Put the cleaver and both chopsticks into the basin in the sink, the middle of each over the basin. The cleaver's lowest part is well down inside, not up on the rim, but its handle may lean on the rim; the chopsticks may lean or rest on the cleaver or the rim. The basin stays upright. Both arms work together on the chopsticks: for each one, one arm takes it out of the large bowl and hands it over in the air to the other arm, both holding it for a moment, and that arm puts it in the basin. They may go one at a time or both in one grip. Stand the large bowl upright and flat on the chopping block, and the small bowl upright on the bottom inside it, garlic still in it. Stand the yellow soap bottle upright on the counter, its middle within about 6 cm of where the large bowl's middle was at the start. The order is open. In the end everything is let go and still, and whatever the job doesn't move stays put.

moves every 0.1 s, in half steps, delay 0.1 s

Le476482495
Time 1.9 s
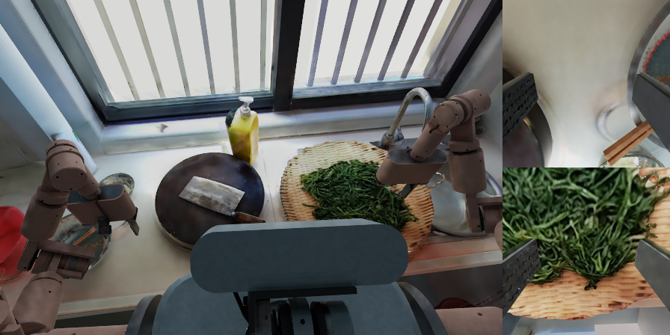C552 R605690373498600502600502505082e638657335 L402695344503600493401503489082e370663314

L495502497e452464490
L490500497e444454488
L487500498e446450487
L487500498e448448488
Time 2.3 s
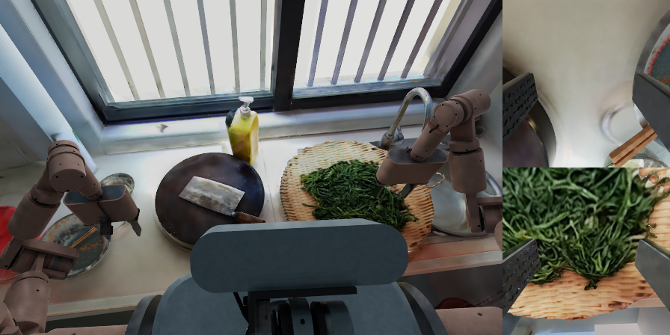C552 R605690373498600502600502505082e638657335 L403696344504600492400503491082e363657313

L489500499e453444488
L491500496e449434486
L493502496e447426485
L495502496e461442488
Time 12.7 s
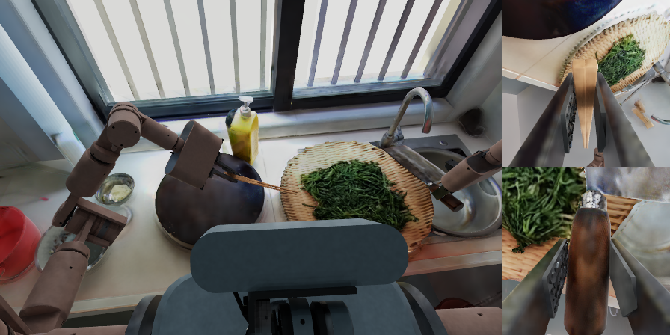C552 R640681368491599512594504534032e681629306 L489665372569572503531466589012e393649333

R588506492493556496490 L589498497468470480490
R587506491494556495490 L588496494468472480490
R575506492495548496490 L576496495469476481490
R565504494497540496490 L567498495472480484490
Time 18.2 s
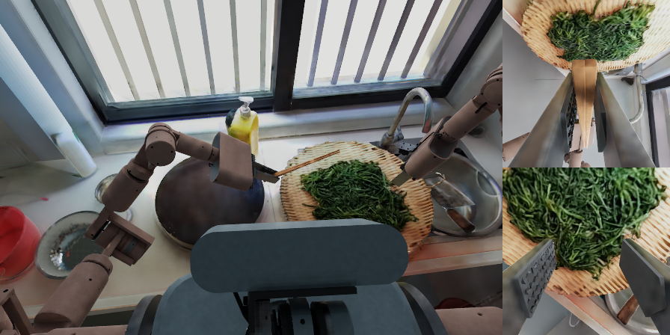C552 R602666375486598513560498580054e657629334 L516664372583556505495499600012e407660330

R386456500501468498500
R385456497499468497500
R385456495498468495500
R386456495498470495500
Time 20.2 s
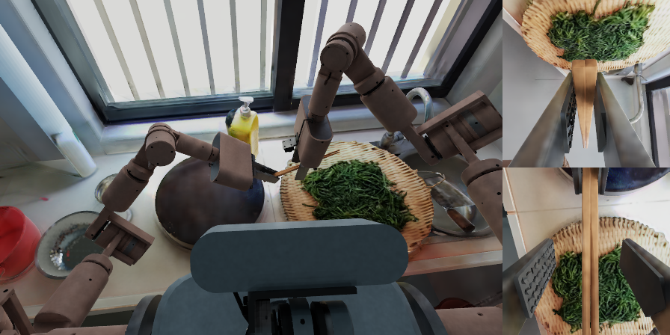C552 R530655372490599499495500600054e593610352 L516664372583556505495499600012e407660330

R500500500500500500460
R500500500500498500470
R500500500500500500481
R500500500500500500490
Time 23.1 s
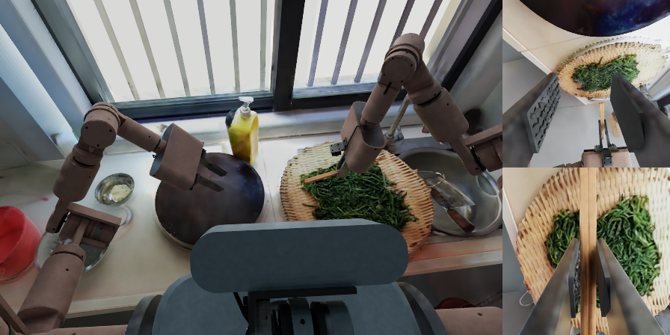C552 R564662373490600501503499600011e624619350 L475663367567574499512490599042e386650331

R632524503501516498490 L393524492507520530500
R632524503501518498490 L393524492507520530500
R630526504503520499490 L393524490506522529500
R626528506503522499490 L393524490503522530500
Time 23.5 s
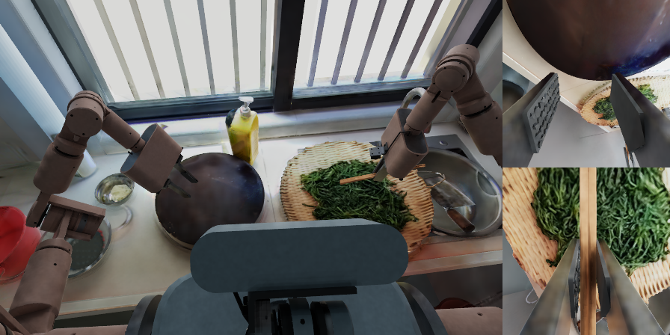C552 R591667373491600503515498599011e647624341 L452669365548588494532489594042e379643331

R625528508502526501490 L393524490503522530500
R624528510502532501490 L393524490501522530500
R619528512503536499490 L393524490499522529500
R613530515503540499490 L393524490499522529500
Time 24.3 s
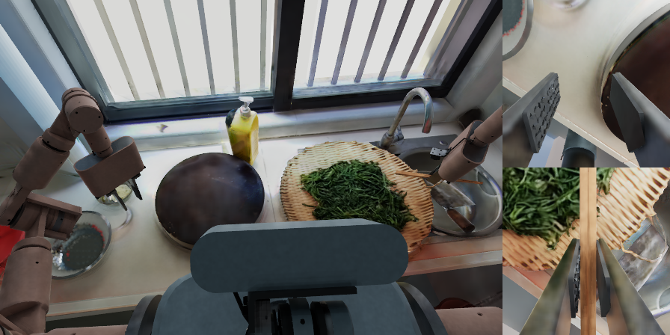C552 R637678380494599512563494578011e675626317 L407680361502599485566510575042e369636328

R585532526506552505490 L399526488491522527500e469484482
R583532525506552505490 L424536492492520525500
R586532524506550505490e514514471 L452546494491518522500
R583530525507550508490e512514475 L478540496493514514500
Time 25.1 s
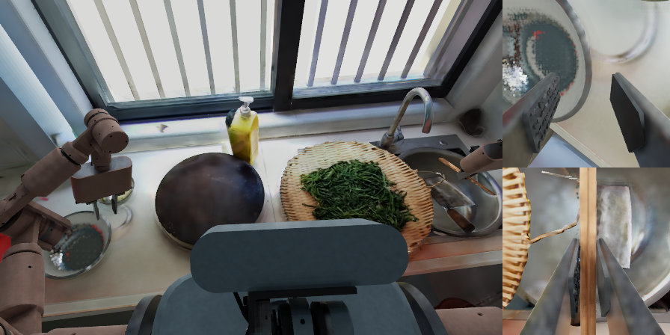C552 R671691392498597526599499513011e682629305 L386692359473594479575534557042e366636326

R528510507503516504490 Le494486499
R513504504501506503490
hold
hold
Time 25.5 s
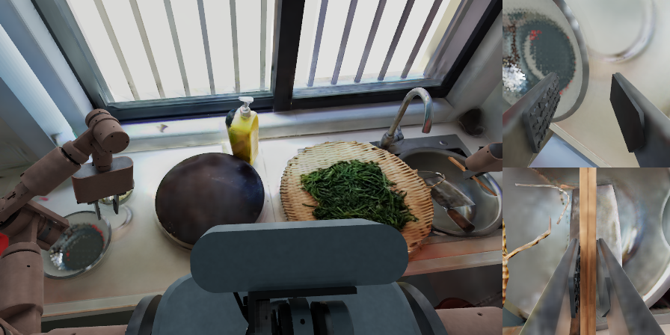C552 R676693394499596527600500502011e683630303 L387692359473594479575534557042e366635326

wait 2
R501512503 L495516496
R503524504 L491530491
R506552510 L482554487
R509576513 L476572481
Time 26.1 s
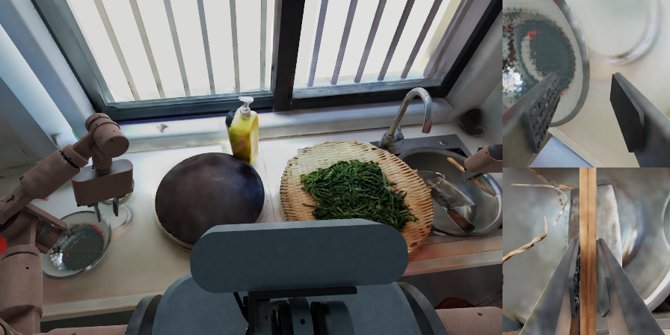C552 R677696395499596528600501502011e682631304 L386696358473594480575534557042e365637324

R508592515 L479560483
R510596516 L486540488
R507588512 L494518495
R505580509 L497504496
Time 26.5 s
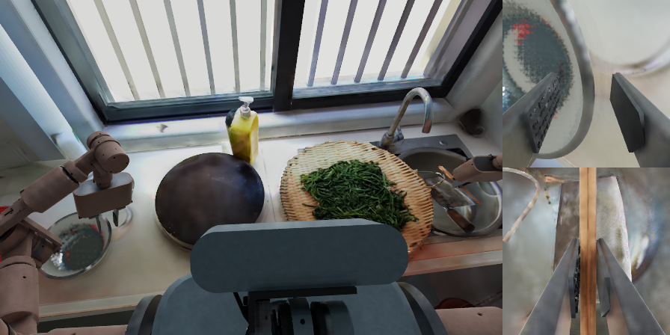C552 R679714399499596528600501503011e679638305 L382707355473594479575534557042e362642320

R502556505
R498536499
R498518499
R500506500
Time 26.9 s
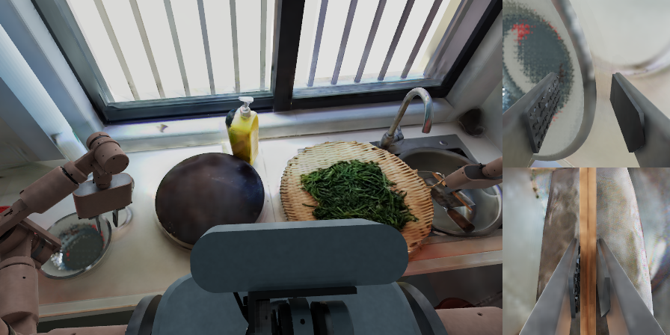C552 R680724400498596528600501502011e677643307 L382707355473594479575534557042e361643320

hold
hold
hold
R500500500500500500520 L500500500500500500460
R500500500500500500520 L500500500500500500460
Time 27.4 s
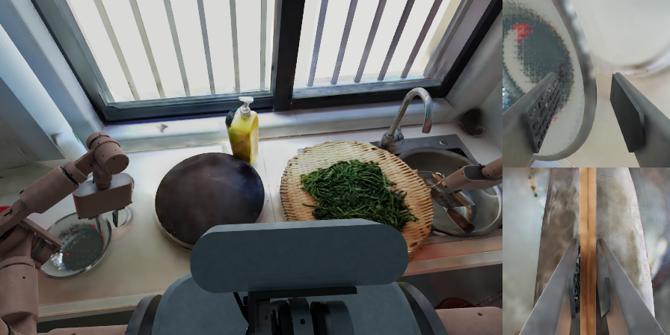C552 R680725399498596528600501502016e677643307 L382707355473594479575534557029e361643320

R500500500500500500508 L500502500500500500484
L500500500500500500491
L500500500500500500491
L500500500500500500491
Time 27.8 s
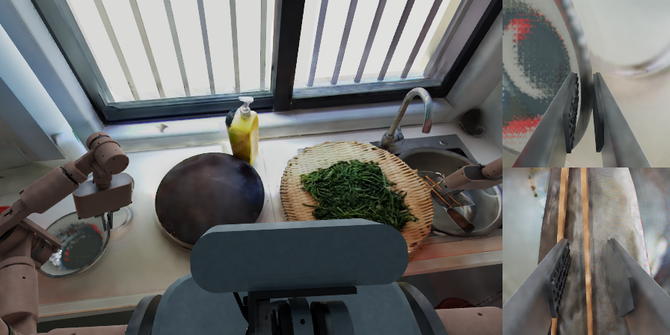C552 R680725399498596528600501502029e677643307 L382707355473594479575534557010e361643320

R500486496
R500472491
R500442482 L504490502
R499420475 L506480501
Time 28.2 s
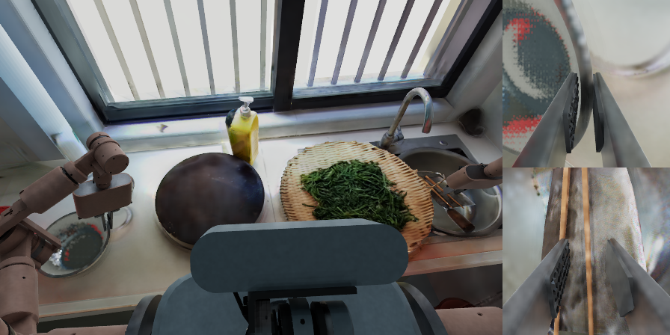C552 R679721398498596527600501503029e679641305 L382707355473594479575534557010e361642320

R497410470 L513456500
R492410467 L517434502
R485412463 L527420504501504498491
R479412461 L535414506501506498491
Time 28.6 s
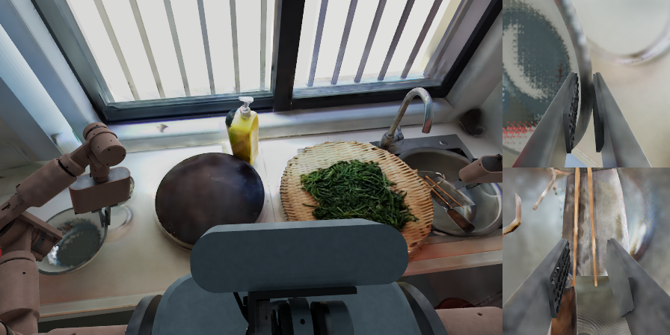C552 R677703391498596527600501502029e684632300 L384697355473594478575534557010e363638322

R479416461 L549432509502516496491
R479418461 L561452508503524495491
R485440472 L574476508504534493491
R491460482 L585492508504544493491e537480525
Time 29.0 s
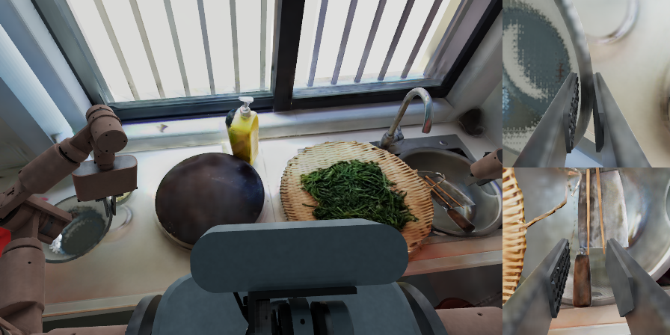C552 R672686383498596527600501503029e687624295 L395685356474595483583531546010e369632328

R495480491 L592498507504546493491e540482527
R499494497 L590498508503546495491
L590500508502546496491
L592500507504544497491
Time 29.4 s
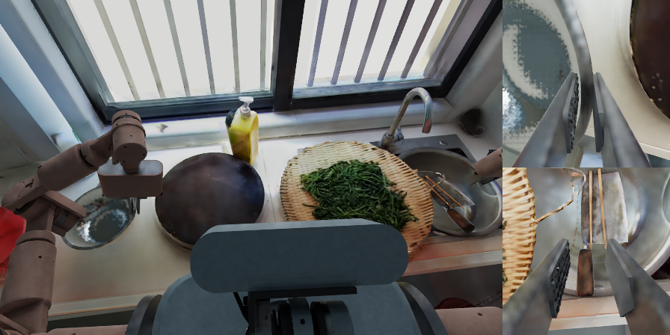C552 R671682381498596527600501503029e688622294 L414684357475597494595526516010e378630334

L592498507504546497491
L592498507503546499491
L592498507504546502491
L592500507505546503491
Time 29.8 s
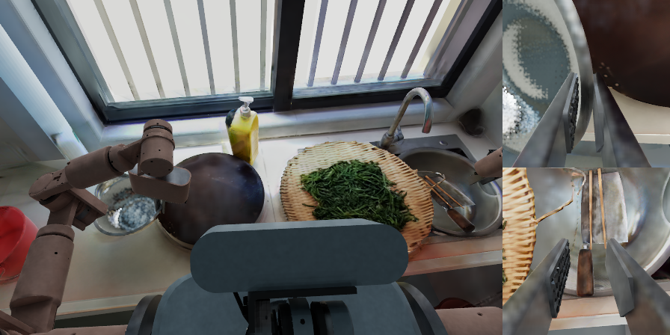C552 R671682381498596527600501503029e688622294 L433684359476597504595524482010e391629338

L592500507505544503491
L592498507505546504491
L592498507504546506491
L593498506504544506491e579494503
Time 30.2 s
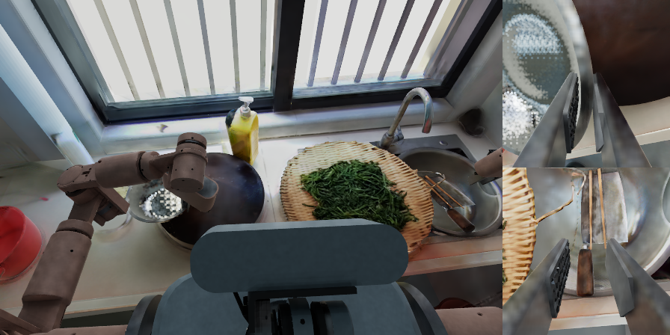C552 R671682381498596527600501503029e688622294 L453684360477596516583528451010e406626341

L587498505505542507491e573494500
L580500506505538507491
L560508505504528506491
L544514501503520504491
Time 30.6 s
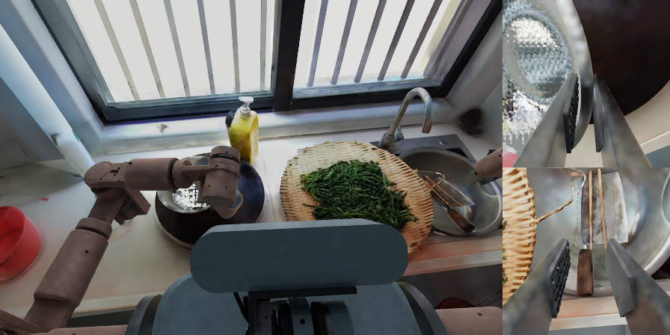C552 R671682381498596527600501503029e688622294 L469684362478594525563533430010e420625342

L524532501501510503491
L511548501501504503491
L503540499
L500528500
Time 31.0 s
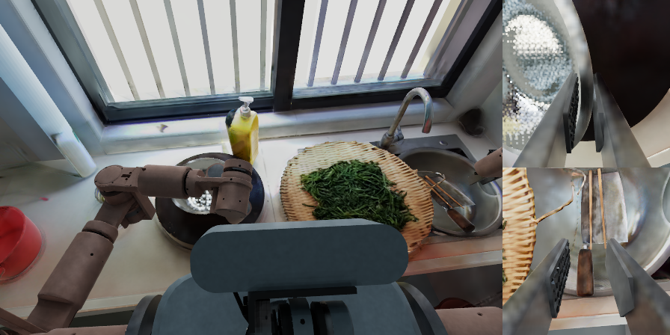C552 R671682381498596527600501503029e688622294 L474691362478594528557535426010e424627341

L500514500e495498502
Le495490502
hold
hold
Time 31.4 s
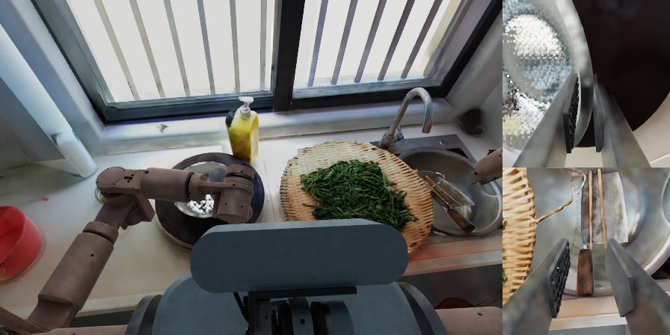C552 R671682381498596527600501503029e688622294 L475694361478594528556535425010e424628341

hold
hold
L500500500501500498527
L500500500501500498527
L500500500500500500511
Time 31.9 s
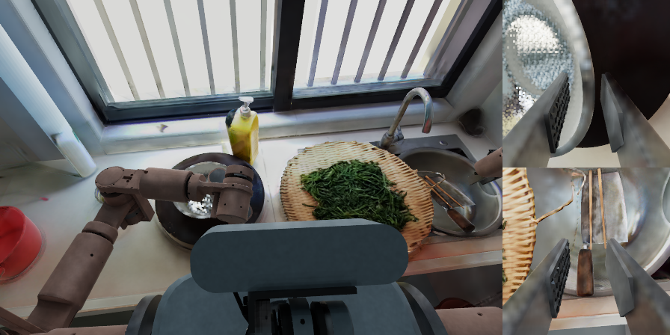C552 R671682381498596527600501503029e688622294 L475694362479594528556535425031e424627341

hold
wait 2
L502488496
L505474494
L509448487
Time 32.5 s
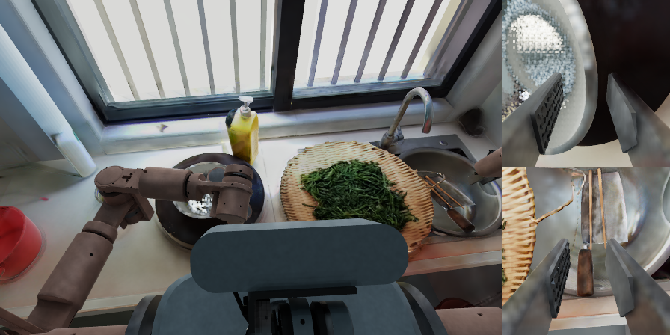C552 R671682381498596527600501503029e688622294 L474692361478594528557535426036e424626341

L512428479
L492436489499496497500
L469452500499492497500
L430478515497488496500
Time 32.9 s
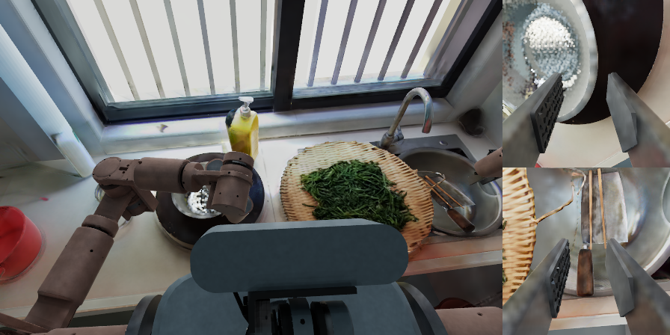C552 R671682381498596527600501503029e688622294 L474680358479594527558534426036e424620342

L404494527498486495500e403498506
L387502536498482495500e389506499
L379504537495480496500
L377504538495478496500
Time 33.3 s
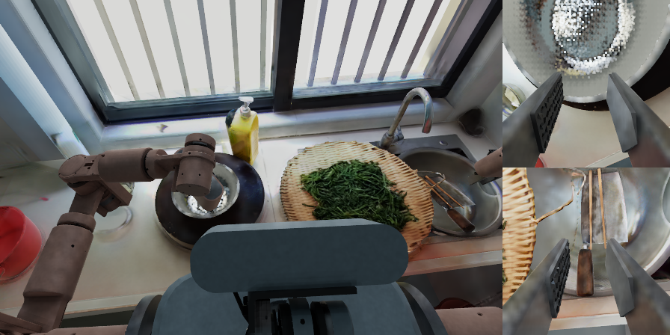C552 R671682381498596527600501503029e688622294 L454678364479595523567531433036e406620342

L378506536496480494500
L378506536496480494500
L378506536497478496500
L376506535497478496500e419518465
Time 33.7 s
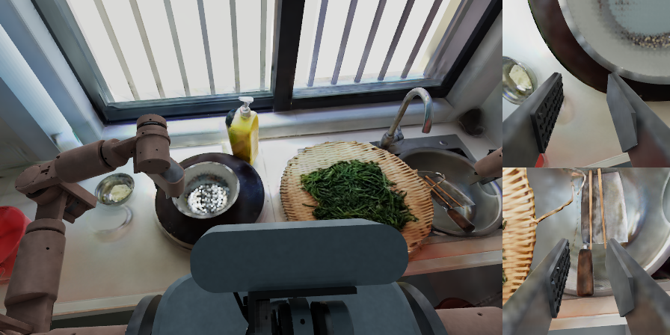C552 R671682381498596527600501503029e688622294 L429679372479596518576527442036e384622337

L376504535495480496500e426518464
L379506534495478496500
L383506534497478496500
L404518527497482496500
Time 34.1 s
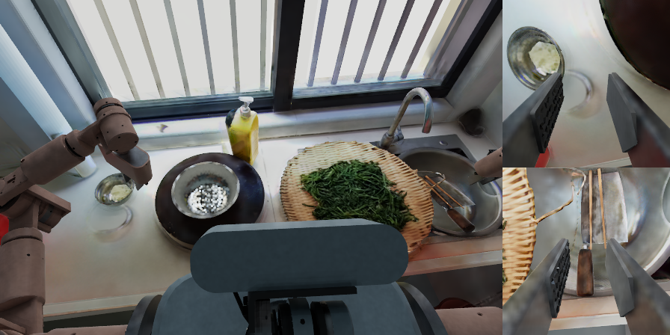C552 R671682381498596527600501503029e688622294 L404680380480597512585523452036e370625330

L426532519497484496500
L457556510498488499500
L480576504498492499500
L495564497
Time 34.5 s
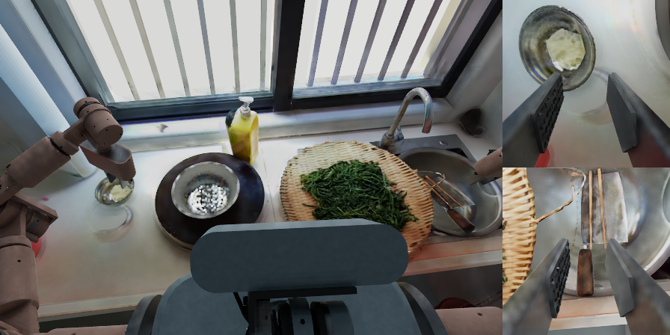C552 R671682381498596527600501503029e688622294 L391688384481598509590521461036e364628326

L499542497498496499500
L498520499
L498506499
hold
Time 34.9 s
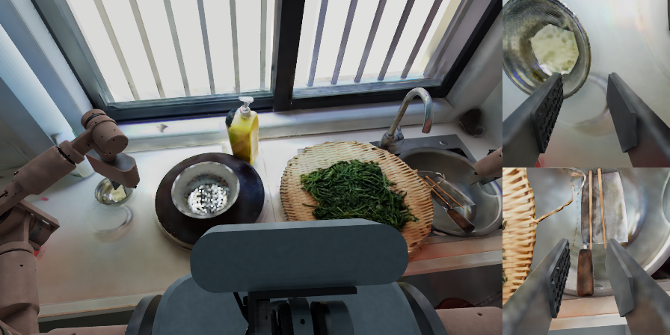C552 R671682381498596527600501503029e688622294 L391696384482598508591520462036e364632325

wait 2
L504512511
L506524521
L496554518
L491578513
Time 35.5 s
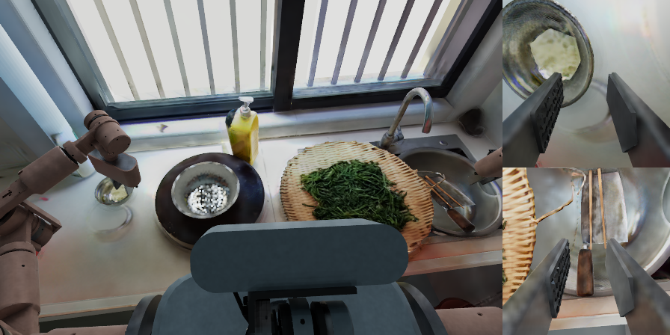C552 R671682381498596527600501503029e688622294 L390700386482598508591520463036e365634325

L491566505
L493544501
L496520500
L498506499
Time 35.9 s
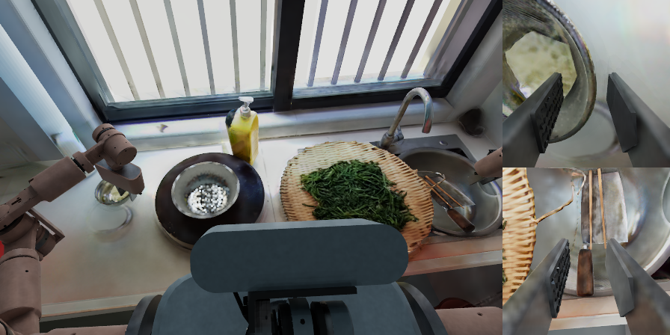C552 R671682381498596527600501503029e688622294 L389711388482598508591520463036e365639324

hold
hold
L500500500500502500464
L500500500500502500464
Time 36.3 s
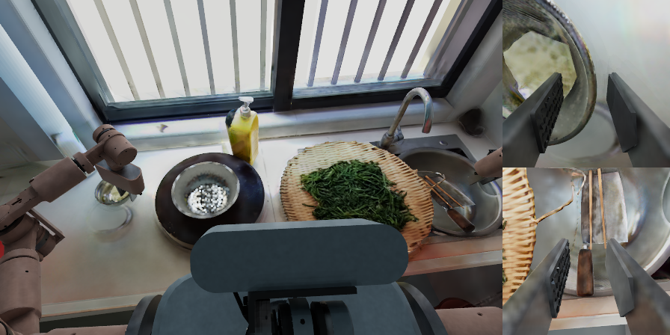C552 R671682381498596527600501503029e688622294 L389712388482598508591520463023e365639324

L500500500500500500490
hold
hold
hold
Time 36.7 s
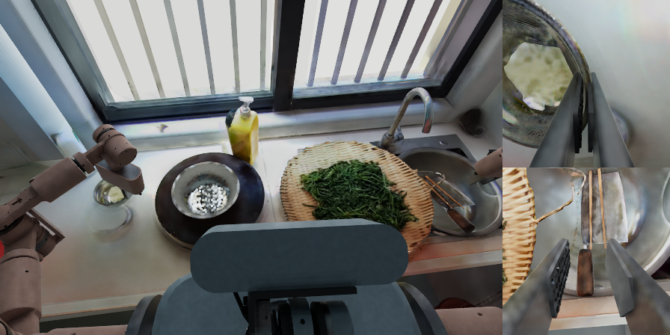C552 R671682381498596527600501503029e688622294 L389712388481598508590520462003e365639324

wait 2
L500490500
L500480500
L502456501
L502434501
L503412504
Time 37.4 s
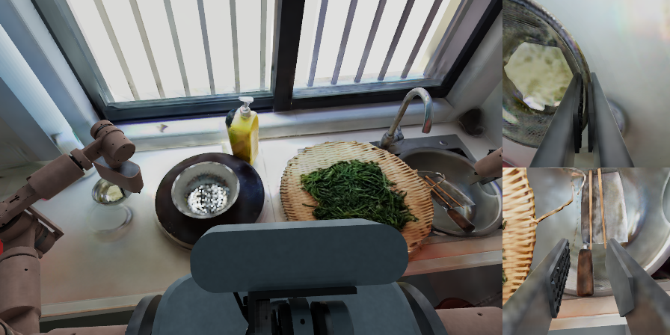C552 R671682381498596527600501503029e688622294 L389706387482598507591520462003e365636325

L502396505
L512396503
L524402501
L546424498
